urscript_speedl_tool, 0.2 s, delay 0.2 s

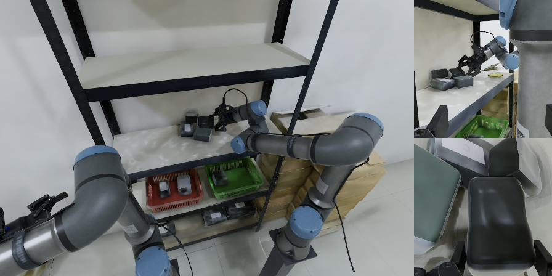R 29 681 937, -71 57 42, 0 -59 81, 64. L -420 580 364, 77 -7 64, 64 0 -77, 88. Camera 729, 0 65 76, 100 -1 0

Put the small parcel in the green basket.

speedl(in_tool([0.000, -0.001, -0.001, 0.01, 0.02, 0.00]), a=5) # right
rq_move(205) # right
speedl(in_tool([0.000, 0.000, 0.000, 0.00, 0.00, 0.00]), a=5) # left
rq_move(0) # left
